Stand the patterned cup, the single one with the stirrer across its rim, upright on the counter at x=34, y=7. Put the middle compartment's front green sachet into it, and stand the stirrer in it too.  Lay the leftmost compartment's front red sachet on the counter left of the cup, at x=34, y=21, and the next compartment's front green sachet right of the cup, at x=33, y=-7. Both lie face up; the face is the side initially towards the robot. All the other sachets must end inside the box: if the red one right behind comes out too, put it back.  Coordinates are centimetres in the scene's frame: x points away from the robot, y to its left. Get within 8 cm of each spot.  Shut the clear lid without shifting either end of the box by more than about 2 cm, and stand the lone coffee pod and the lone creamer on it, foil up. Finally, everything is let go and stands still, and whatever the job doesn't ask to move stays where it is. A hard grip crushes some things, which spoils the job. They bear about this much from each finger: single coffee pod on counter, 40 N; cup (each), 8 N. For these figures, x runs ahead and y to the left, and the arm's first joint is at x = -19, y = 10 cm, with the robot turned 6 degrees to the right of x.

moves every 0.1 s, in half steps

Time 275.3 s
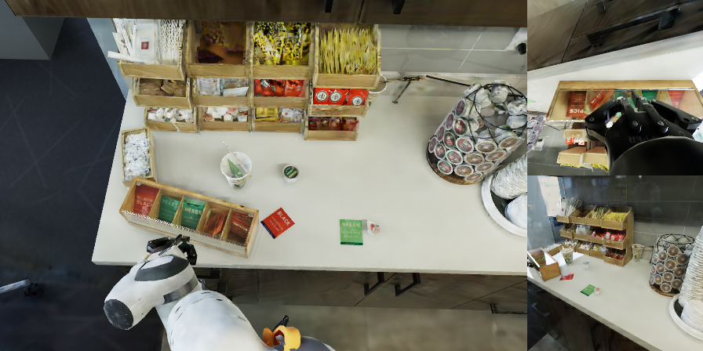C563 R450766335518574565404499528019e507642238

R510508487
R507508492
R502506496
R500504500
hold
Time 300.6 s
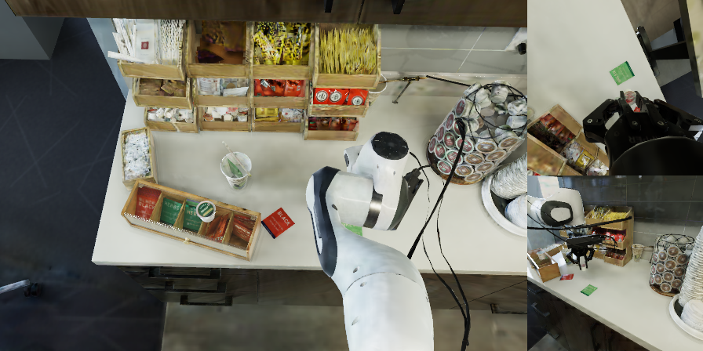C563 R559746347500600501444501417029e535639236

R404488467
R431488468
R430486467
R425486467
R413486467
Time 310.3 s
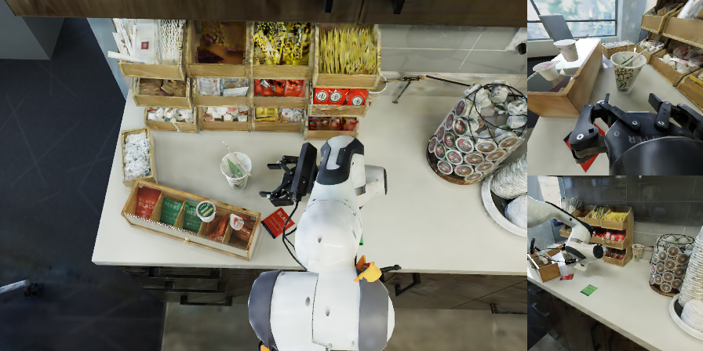C563 R501762379413544522525501597088e524661274

hold
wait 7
R475508504
R452514510
R438518516
R435520521
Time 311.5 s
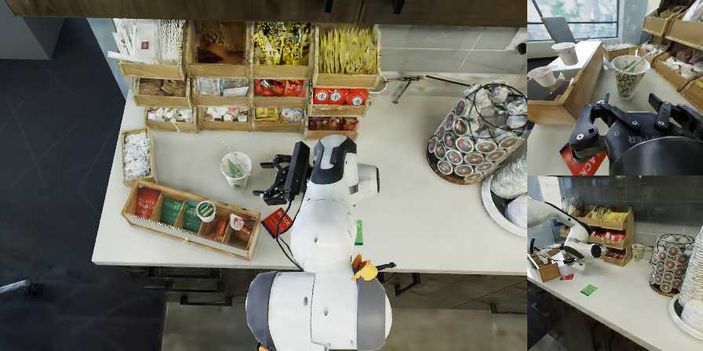C563 R495762379412543521524501597088e523661274

R441520522
R446518522
R452516523
R453514522
R468514518
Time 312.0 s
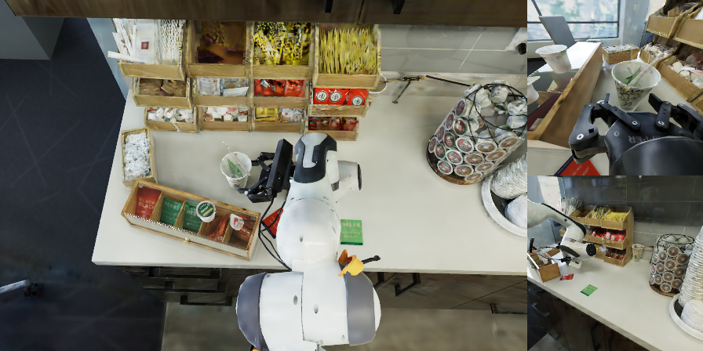C563 R485763382412543521523500597088e520662275

R483512514
R496512511
R502510509
R502510509499504498488
R501510507499504498488
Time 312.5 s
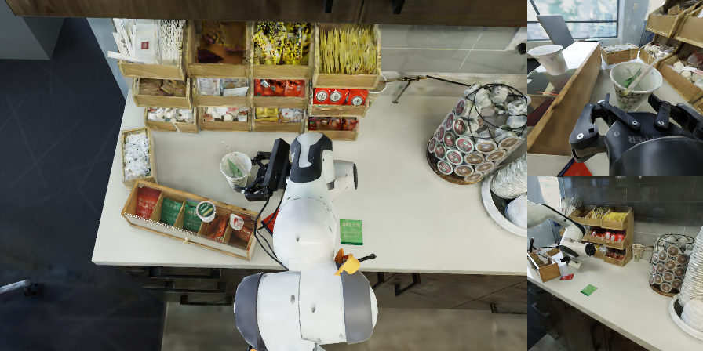C563 R484764383412543522524501597082e519663276

R499508506499502498490
R498504501
hold
hold
hold
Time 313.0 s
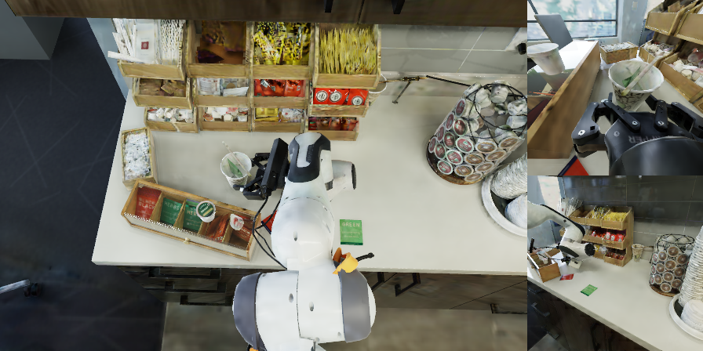C563 R483765384413544522525501597076e518664276

hold
hold
hold
R499488498
R499478498
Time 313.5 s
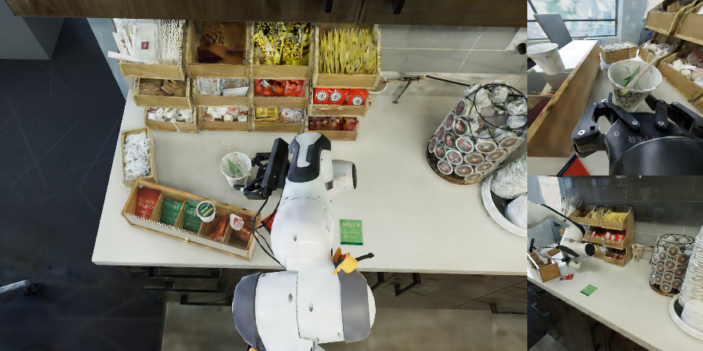C563 R484765384413544522525501597076e518663276

R500462497
R503448495
R510430490
R516418485
R512434480
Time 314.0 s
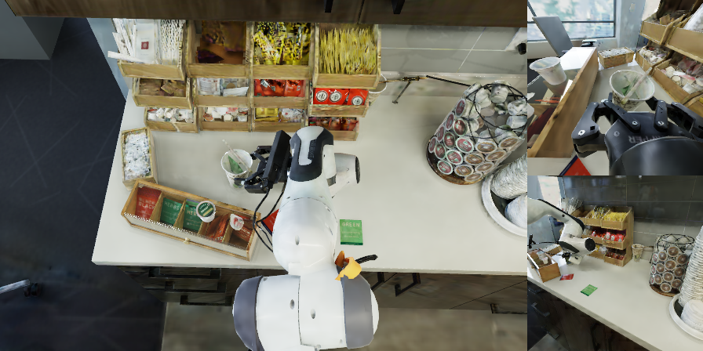C563 R485757386413544524527500596076e518661274

R508454478
R503476475
R499492473
R499496473
R499494473
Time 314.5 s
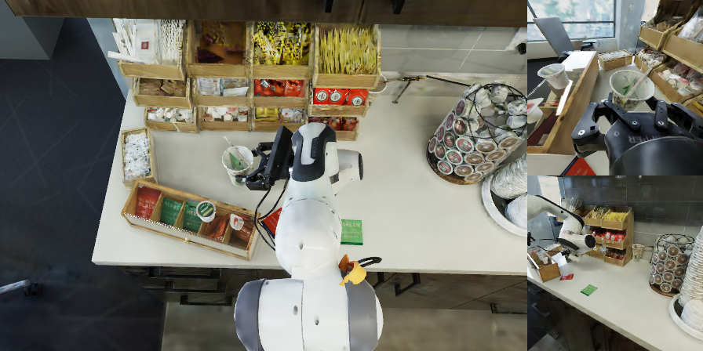C563 R486754386413544524527500596076e519659272

R500490477
R499488483
R500490490
R501494494
hold
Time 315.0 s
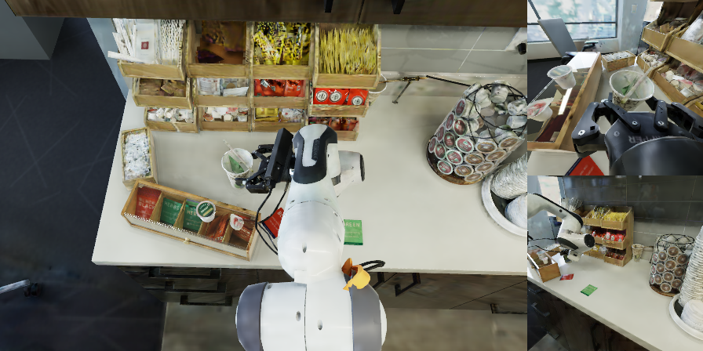C563 R485752383413544522525501597076e520657270

hold
R500504503
R500502503
R500502503
R500502503
R500502503
R500502503
R500502503
R500502503
R500502503
R501502504
R501502504
R501502504
R501502504
R500502503
R500502503
R527498496
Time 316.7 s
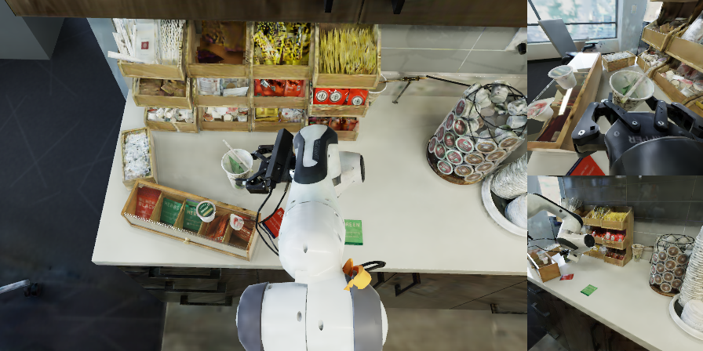C563 R486752383413544522525501597076e520657270

R556494486
R565492482
R580486475
R585482468
R571480467
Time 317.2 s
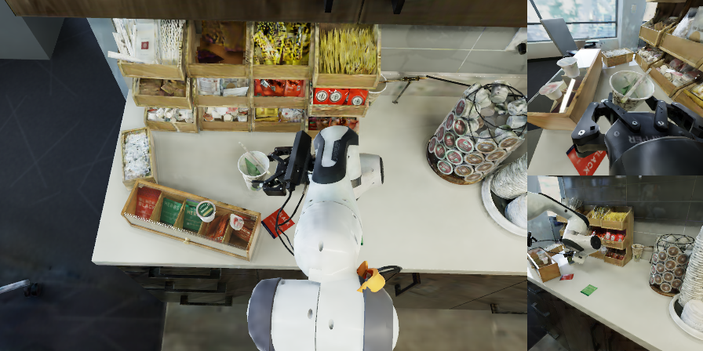C563 R499752381413544522525501597076e524657270

R570478459
R571478451
R561480451
R563480442
R566480435
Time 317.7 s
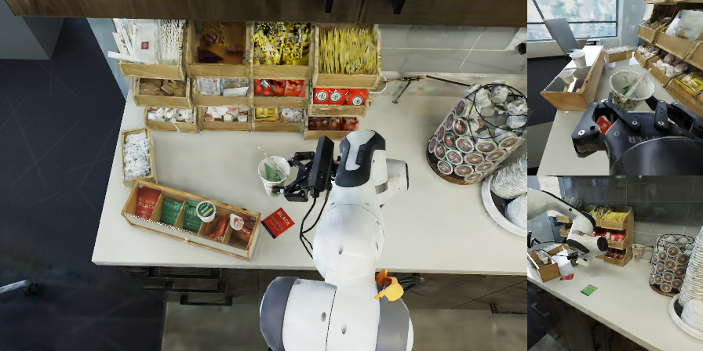C563 R512751375413544521525501597076e529656269

R555480438
R556480432
R555482425
R548484429
R551484423
